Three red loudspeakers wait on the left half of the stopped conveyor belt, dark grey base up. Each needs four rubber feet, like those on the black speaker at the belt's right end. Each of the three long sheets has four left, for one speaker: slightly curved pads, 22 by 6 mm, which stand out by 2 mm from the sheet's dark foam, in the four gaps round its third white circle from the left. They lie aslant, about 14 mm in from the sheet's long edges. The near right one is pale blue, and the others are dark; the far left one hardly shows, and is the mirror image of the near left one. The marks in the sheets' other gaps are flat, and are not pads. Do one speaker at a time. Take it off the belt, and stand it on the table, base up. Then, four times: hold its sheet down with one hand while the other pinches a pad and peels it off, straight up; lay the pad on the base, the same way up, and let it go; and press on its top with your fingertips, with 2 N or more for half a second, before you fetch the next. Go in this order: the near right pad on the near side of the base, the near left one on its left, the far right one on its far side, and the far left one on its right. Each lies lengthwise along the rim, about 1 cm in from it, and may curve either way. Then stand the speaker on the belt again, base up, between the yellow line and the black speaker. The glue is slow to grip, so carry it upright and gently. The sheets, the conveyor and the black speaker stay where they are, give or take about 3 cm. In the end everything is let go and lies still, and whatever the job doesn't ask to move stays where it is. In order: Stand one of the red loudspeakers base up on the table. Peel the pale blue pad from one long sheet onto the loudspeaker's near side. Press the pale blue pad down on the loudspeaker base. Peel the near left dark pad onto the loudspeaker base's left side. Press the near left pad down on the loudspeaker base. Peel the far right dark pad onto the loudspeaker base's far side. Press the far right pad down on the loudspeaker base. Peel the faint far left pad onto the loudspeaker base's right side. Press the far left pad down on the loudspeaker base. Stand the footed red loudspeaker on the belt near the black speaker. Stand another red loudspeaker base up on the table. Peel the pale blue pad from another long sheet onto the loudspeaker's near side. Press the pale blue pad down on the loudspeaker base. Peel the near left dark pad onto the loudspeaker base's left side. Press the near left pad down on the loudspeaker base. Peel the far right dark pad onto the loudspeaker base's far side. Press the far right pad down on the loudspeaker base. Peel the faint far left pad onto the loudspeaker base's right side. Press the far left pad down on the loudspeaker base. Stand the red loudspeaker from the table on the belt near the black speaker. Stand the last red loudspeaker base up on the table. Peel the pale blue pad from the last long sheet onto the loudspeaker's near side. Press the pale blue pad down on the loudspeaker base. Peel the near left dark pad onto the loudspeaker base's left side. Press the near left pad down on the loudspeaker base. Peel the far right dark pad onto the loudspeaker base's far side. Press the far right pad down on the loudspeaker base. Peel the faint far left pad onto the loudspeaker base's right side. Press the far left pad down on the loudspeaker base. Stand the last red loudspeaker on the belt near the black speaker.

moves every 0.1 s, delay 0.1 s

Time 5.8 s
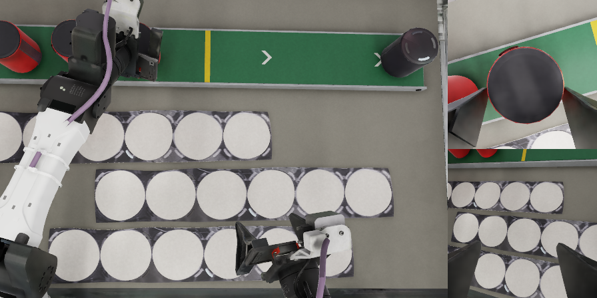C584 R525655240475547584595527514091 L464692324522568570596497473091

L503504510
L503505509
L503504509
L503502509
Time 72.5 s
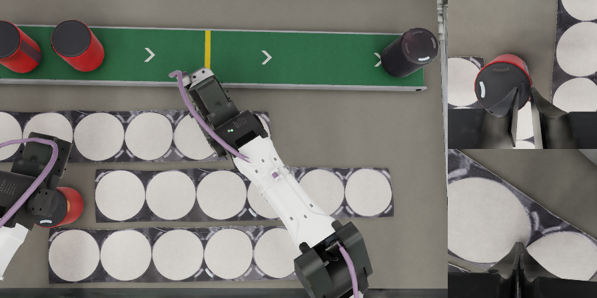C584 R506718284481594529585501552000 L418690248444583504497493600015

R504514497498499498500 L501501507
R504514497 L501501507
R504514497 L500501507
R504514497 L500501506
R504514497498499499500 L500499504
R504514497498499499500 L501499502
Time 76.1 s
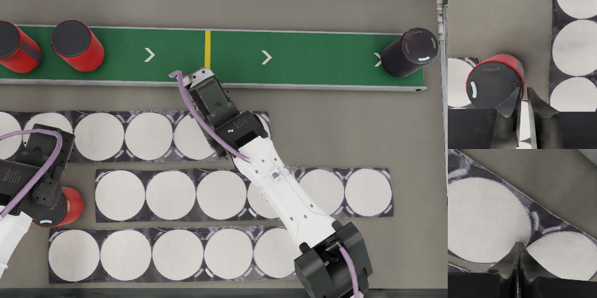C584 R506718284481594529585501552000 L418689251444583505498493600009

R504514497498499498500 L500481513505508497500
R504514497497499499500 L501498527500513498500
R504514497497499499500 L501508538498517498500
R503514496497499498500 L501514538498517498500
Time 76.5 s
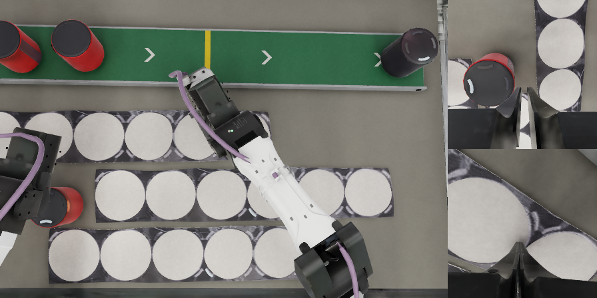C584 R506718284481594529585501552000 L418683255446583514506487599009

R504514497498499498500 L502518540498519497500
R504514497498499498500 L503518542499520496500
R504514497498499498500 L504516543500519496500
R504514497498499498500 L505519545500520496500
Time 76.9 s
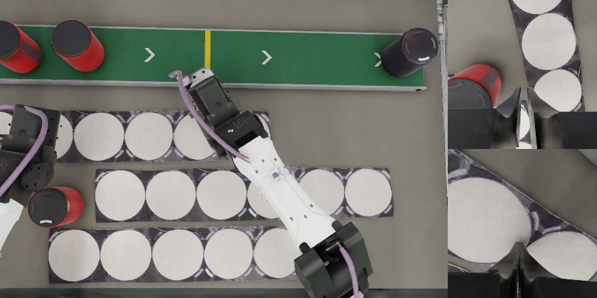C584 R506718284481594529585501552000 L417690265449584518522493597009

R504514497498499498500 L505520546500521496500
R504514497497499498500 L505519543500520496500
R504514496497499499500 L504520544500521496500
R504514497498499499500 L505521543501521496500
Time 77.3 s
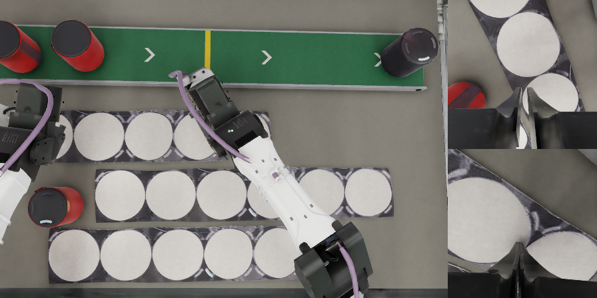C584 R506718284481594529585501552000 L418698276453585522539498592009

R504514497498499498500 L505519541501520496500
R504514497498499498500 L505518537501520497500
R504514497498499498500 L505514532502519497500
R504514497498499498500 L504511528502518497500
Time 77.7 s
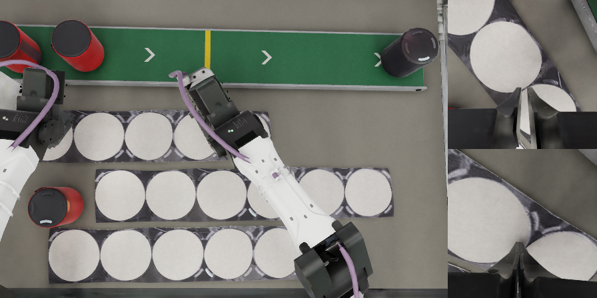C584 R506718284481594529585501552000 L418707285458587527555501583009

R504514497498499498500 L504507524503515496500
R504514497497499498500 L503507520503512496500
R504514497497499499500 L503505516504509496500
R504514497497499499500 L503505514504507496500
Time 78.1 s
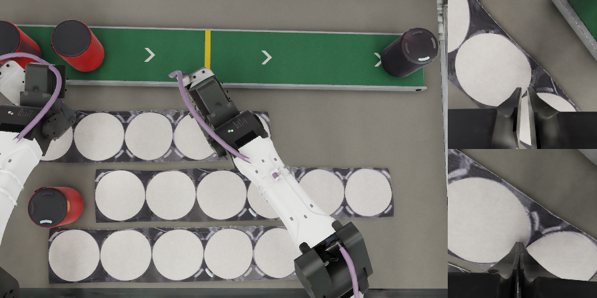C584 R506718284481594529585501552000 L419711289462587530566503575009

R504514497498499498500 L503506511504506497500
R504514497498499498500 L503510508502505497500
R504514497498499498500 L502512505501504497500
R504514497498499498500 L502511503501503496500
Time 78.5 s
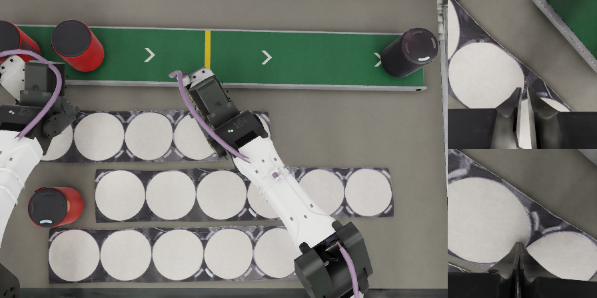C584 R506718284481594529585501552000 L419712292463587534570502571009

R504514497498499498500 L502508502501502496500
R504514497498499498500 L502505502502502496500
R504514497497499498500 L502504502502501496500
R504514497497499499500 L502504502502501496500
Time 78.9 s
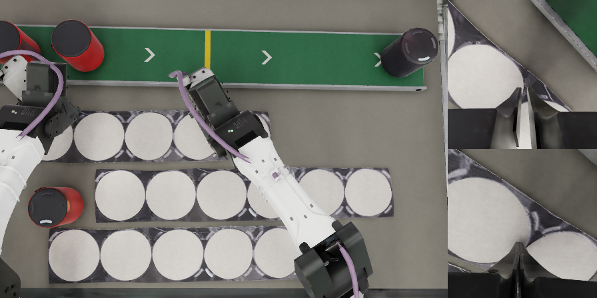C584 R506718284481594529585501552000 L419714292464587534571502570009

R504514497497499499500 L502503501501501496500
R504514497498499498500 L502502501501500497500
R504514497498499498500 L502500502
R504514497498499498500 L502499501
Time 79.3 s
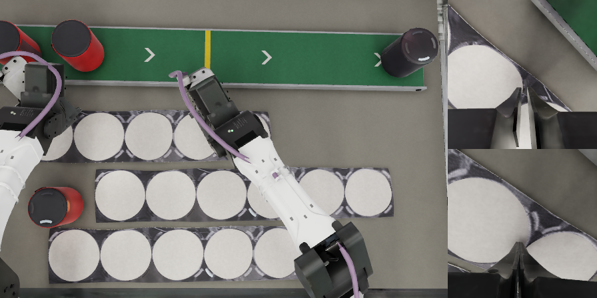C584 R506718284481594529585501552000 L419715292466588535572500570009

R504514497498499498500
R504514497498499498500
R504514497497499498500
R504514497497499499500
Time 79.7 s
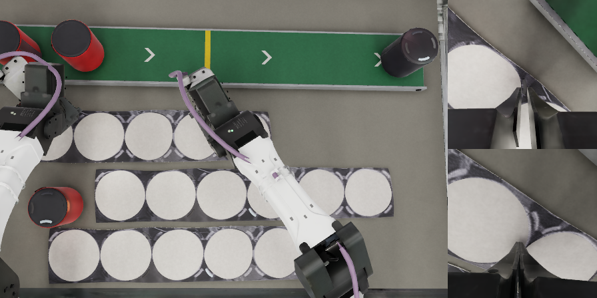C584 R506718284481594529585501552000 L420715292467588535572499570009

R504514497498499499500
R504514497498499498500
R504514497498499498500
R504514497498499498500
R504514497498499498500
R504514497498499498500
R504514497497499498500
R504514497497499499500 L500501501501500500509
R504514496497499498500 L500503502501500500509
R504514497498499498500 L499506502501500500507
R504514497498499498500 L500507503
R504514497498499498500 L499509502
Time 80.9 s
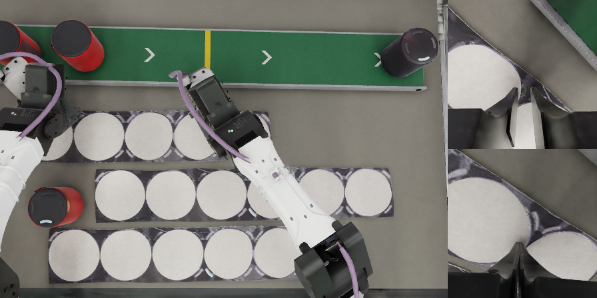C584 R506718284481594529585501552000 L420715292467588535572499570017

R504514497498499498500 L499510501
R504514497498499498500 L499509500
R504514497497499499500 L499507501
R504514496497499499500 L500505502
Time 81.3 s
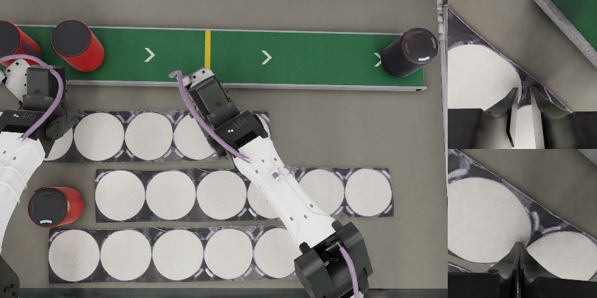C584 R506718284481594529585501552000 L420717292467588536572499570017

R504514497497499498500 L500504502
R504514497498499498500 L499504502
R504514497498499498500 L499504502
R504514497498499498500 L499504501
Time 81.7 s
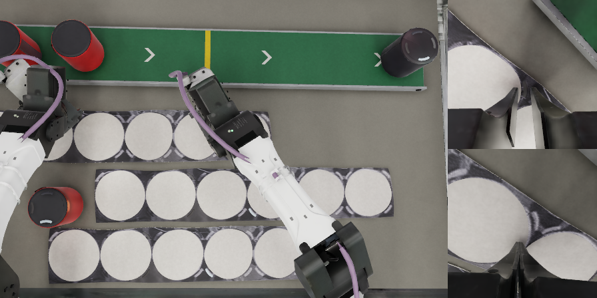C584 R506718284481594529585501552000 L420717292467587536572498570017

R504514497498499498500 L499504500
R504514497498499498500 L499505500
R504514497498499498500 L499505499
R504514497497499499500 L499504499
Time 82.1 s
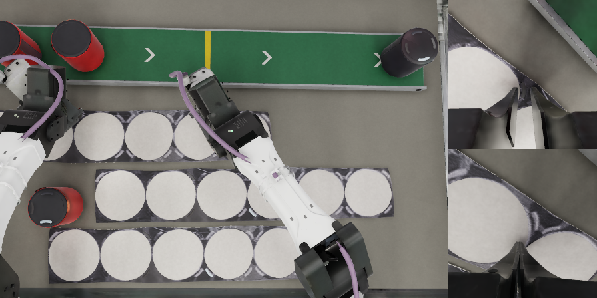C584 R506718284481594529585501552000 L420717293467587537572498570017

R504514497497499499500 L499502499
R504514497497499498500
R504514497498499498500
R504514497498499498500
R504514497498499498500
R504514497498499498500
R504514497498499498500
R504514497497499498500 L500501499499500500483
R504514497497499498500 L500501499499500500483
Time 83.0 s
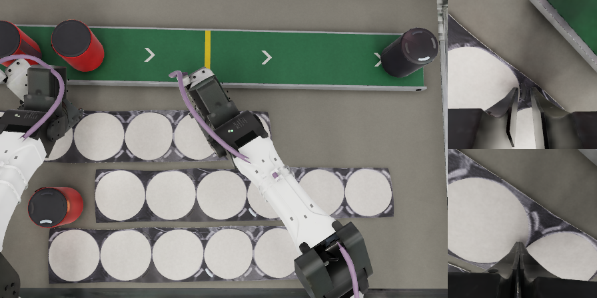C584 R506718284481594529585501552000 L420718293468587537572497570014

R504514497497499499500 L499501498499500500490
R504514497497499498500
R504514497498499498500
R504513497498499498500
R504513497498499498500
R504513496498499498500
R504513496498499498500 L501490501502500500496
R504513496498499498500 L501478503505500500496
R504513497497499498500 L501467505507500500496
R504513497497499498500 L500457507510500499496
R504513496498499498500 L501448503510502499496
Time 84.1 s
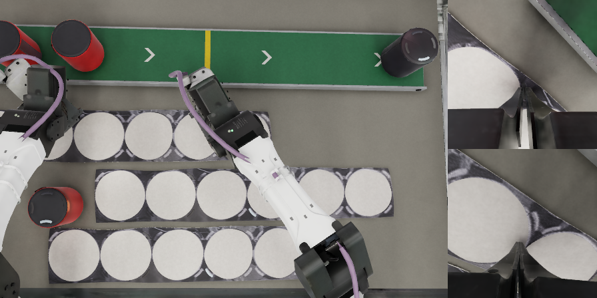C584 R506718284481594529585501552000 L420717293467587537572498569005

R504513496498499498500 L502442499509505499496
R504513497498499498500 L506440484507511499496
R504513496497499498500 L509444468503517500496
R504513496497499498500 L511452457501520500496
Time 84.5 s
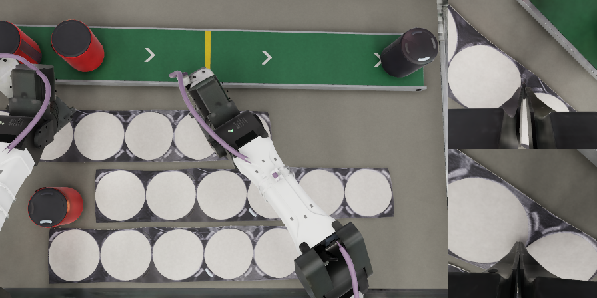C584 R506718284481594529585501552000 L420706291470585542574494567005

R504513497498499498500 L512456457501521501496
R504513497498499498500 L513461460501521500496
R504513497498499498500 L515466460501522501496
R504513497498499498500 L515469458501522501496
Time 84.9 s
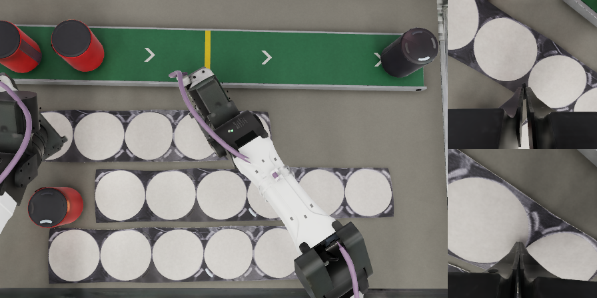C584 R506718284481594529585501552000 L421697277476586545584495554005

R504513496498499498500 L516471457501522501496
R504513497498499498500 L517472457501522500496
R504513497497499498500 L518474457501522500496
R504513496497499499500 L517477457501522500496
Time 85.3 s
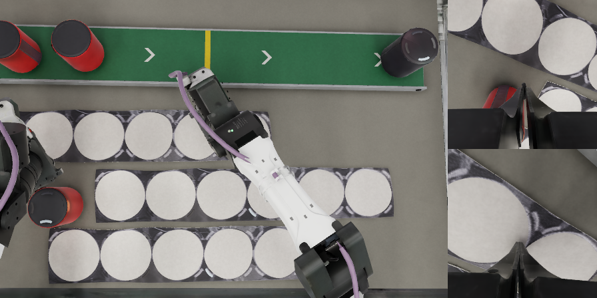C584 R506718284481594529585501552000 L423691264484587547592496539005

R504513496 L515482469501517500496
R504513497 L514486473501517501496
R504513497 L513490477501517501496
R504513497 L512493475500517501496
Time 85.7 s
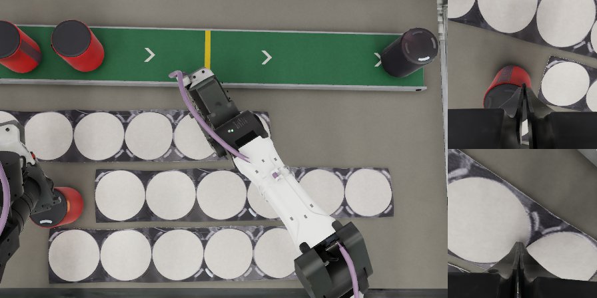C584 R506718284481594529585501552000 L425687254490587547596497526005

R504513497 L511490477501516500496
R504513496498499498500 L511489484503513500496
R504513496498499498500 L510494488503512500496
R504513497498500498500 L510498492503511499496
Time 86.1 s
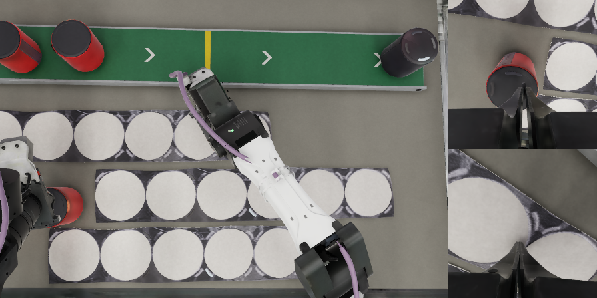C584 R506718284481594529585501552000 L426687248493588546599499516005

R504513496 L509500494502510499496
R504513496 L509499497503510499496
R504513496498499498500 L508498499505509499496
R503513496497499499500 L508497500506509499496
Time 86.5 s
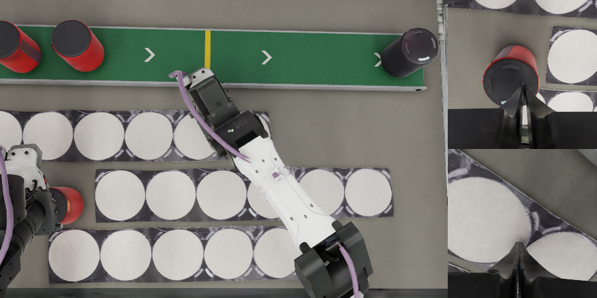C584 R506718284481594529585501552000 L427690244496590543599500510005

R503513496497499499500 L508493503507507499496
R504513496498499498500 L508489507507506499496
R504513497 L508488508508505498496
R504513497 L508488508507505498496
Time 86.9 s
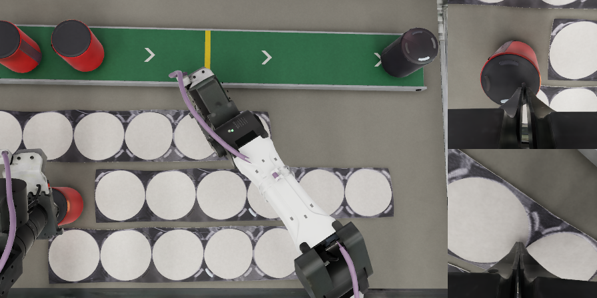C584 R506718284481594529585501552000 L427692243497590543600500507005

R504513497 L508488508507504498496
R504513496 L507490507506503498496
R503513496497499498500 L505492505505502499496
R504513496 L502495504503501499496
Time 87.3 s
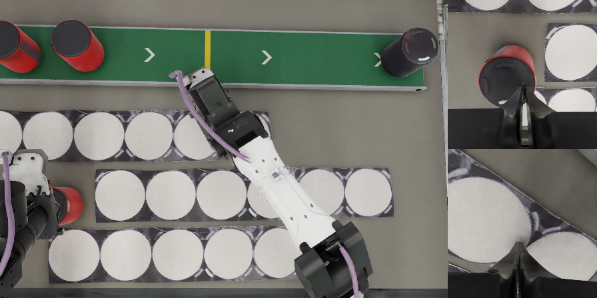C584 R506718284481594529585501553000 L429690244499588547600499504005

R504513496 L501497502
R504513497
R504513497
R504513497
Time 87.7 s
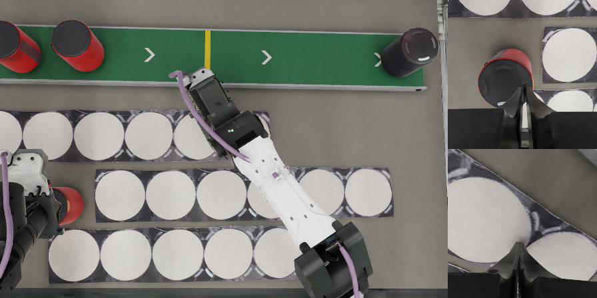C584 R506718284481594529585501553000 L429689245500587549600498503005

R504513497 L501503501
R504513497 L502505501501500500496
R504513497 L502505501
R504513497 L501509500
R504513497 L499511498
R504513497 L499512497
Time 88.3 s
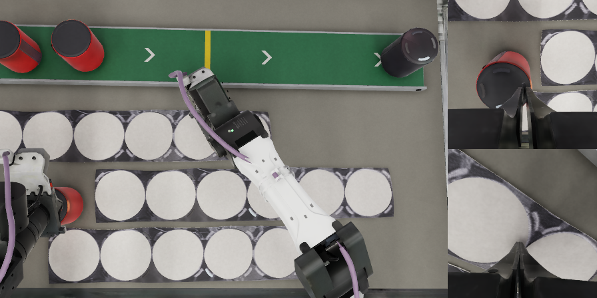C584 R506718284481594529585501553000 L430690246501587550600498502005

R504513497 L499511497
R504513497 L499509497499499501496
R504513497 L499507497
R504513497 L499506497
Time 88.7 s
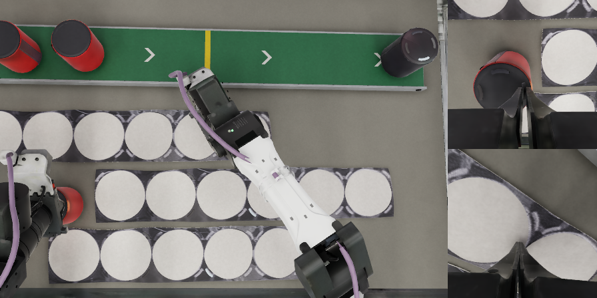C584 R506718284481594529585501553000 L430692245501587550600498502005

R504513497 L499506497
R504513497 L498505497
R504513497 L499505496
R504513496 L499505496
R504513497 L499504497
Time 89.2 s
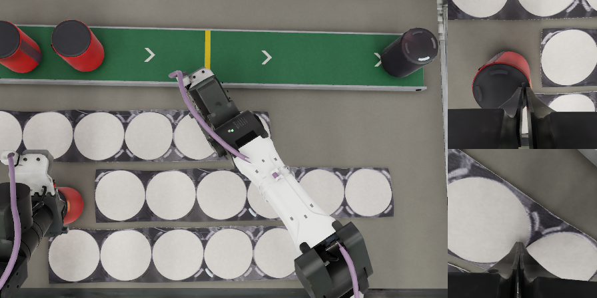C584 R506718284481594529585501553000 L430692245501587549600498502005

R504513497 L498502498
R504513497
R504513497
R504513497
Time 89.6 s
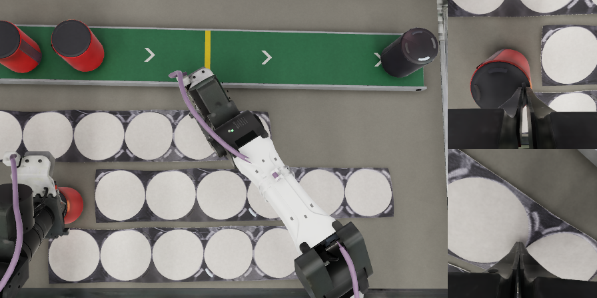C584 R506718284481594529585501553000 L430693244501587549600498502005

R504513496
R504513497
R504513497
R504513497
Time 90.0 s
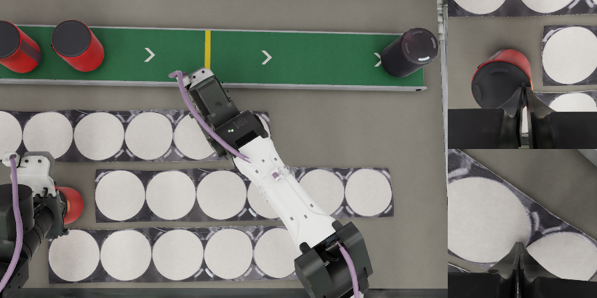C584 R506718284481594529585501553000 L430693244500587549600499502005

R504513497
R502501498 L500500500499500499514
R501492499 L500500500499500499511
R500485500 L501500500499500499509
R501478500 L502493500502500499500
R501471499 L501487501505500499500
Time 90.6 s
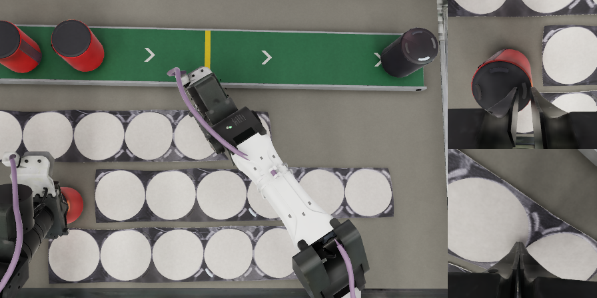C584 R505717285482595527585501553000 L430693244500587549600499502015

R501470499 L502486501505500499500
R501473499 L502488500505500499500
R501475498 L502493500
R501479498 L501496500
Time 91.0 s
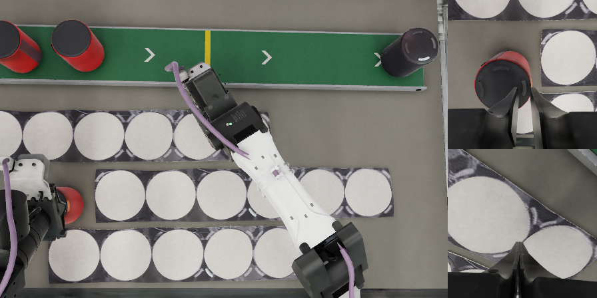C584 R505713285482595526585501553000 L430690244501585553600497503015

R501482499 L504499500
R501484500 L507501501499500500500
R500485501 L507501500
R500485501 L504501501
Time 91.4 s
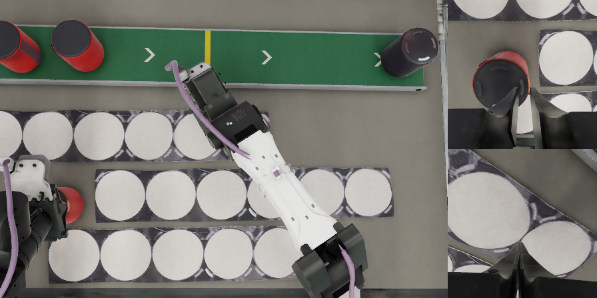C584 R506712284483595525585501553000 L431690244501585553600497502015

R499485501
R499486501
R500488501
R500490501
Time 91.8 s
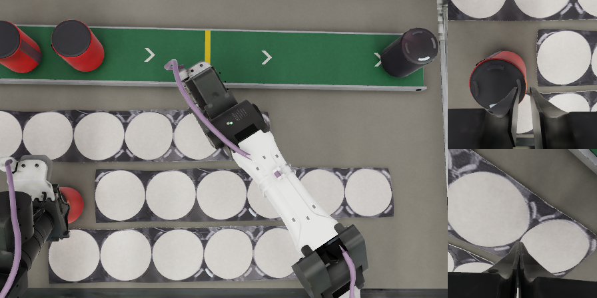C584 R506710284483595525585501553000 L432690244501585553600497503015

R500491501
R499492501
R499492502 L500498501
R499493501 L500497501
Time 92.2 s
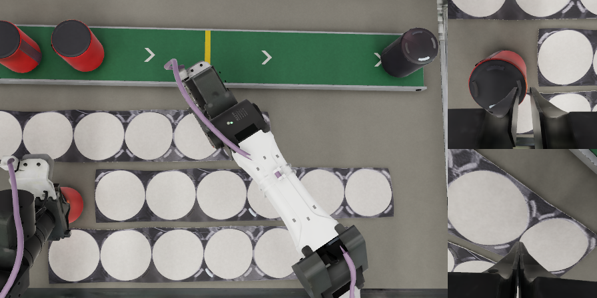C584 R506710284483595525585501553000 L431691244501585552600497503015

R500494501 L500497501
R500495501 L500497501
L500498501
hold
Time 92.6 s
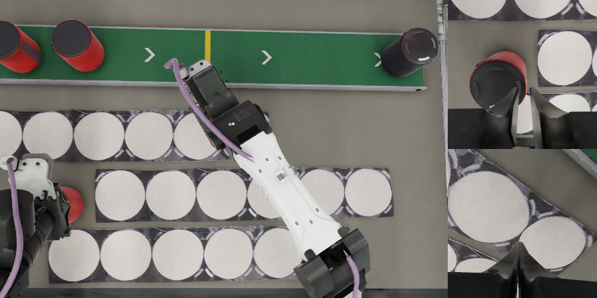C584 R506707285482595527585501553000 L432690245501585553600497503015

R500504500
R500504500
R500504500
R500504500
R500504500
R500504500
R500504500
R500504500
R500504500
R500504499
R500503500
R500503500
R500503500 L500504500498501500492
R500503499 L500507500497501501492
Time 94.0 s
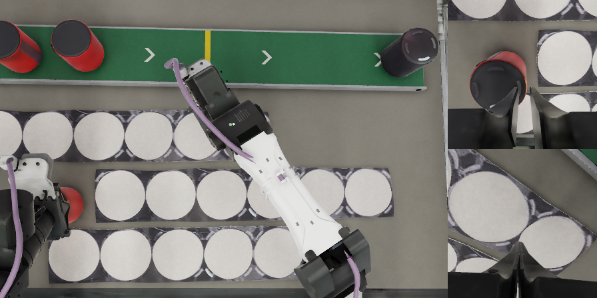C584 R506707285482595527585501553000 L432690245501585553600497503014

R500503500 L500509499496501501500
R500503500 L501507499497501500500
R500503499 L500506499497500500500
R500503499 L500507499497500500500
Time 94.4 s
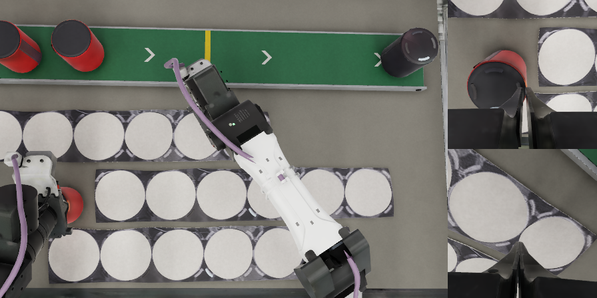C584 R506707285482595527585501553000 L432692245500587550600498503005

R500503499 L501509499496501500500
R501503499 L501506499
R501503499 L501506498
R501503499 L500506497
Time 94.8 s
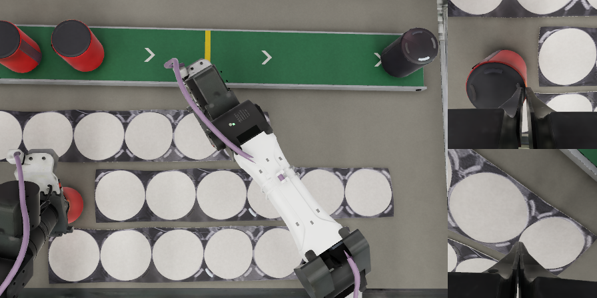C584 R506707285482595527585501553000 L432693245500588548600498503005

R500502499 L500506497
L501506497
L501506497
L501506497
L500506497
L501506497
L501506497
L500505497
L500505497
R500500500500501500540 L500505497
R500500500500501500540 L500505497
